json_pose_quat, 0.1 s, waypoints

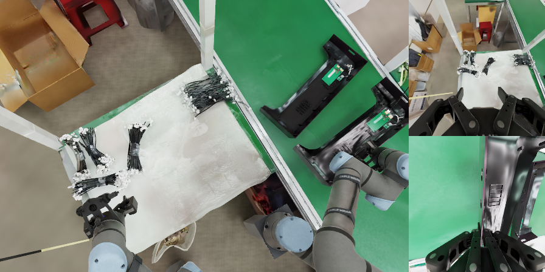R 101 -709 144, 25 -23 -94, 97 11 23, 4. L 368 192 435, 48 0 -88, -2 -100 -1, 87. Camera 216 -30 1421, 20 -11 -97, -49 -87 0
{"right": {"position": [0.101, -0.709, 0.144], "rotation": [0.173, 0.666, 0.725, 0.000], "gripper": 0.004}, "left": {"position": [0.368, 0.192, 0.435], "rotation": [0.001, -0.969, 0.009, -0.245], "gripper": 0.087}}

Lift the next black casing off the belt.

{"right": {"position": [0.159, -0.727, 0.152], "rotation": [0.169, 0.505, 0.845, 0.035], "gripper": 0.000}}
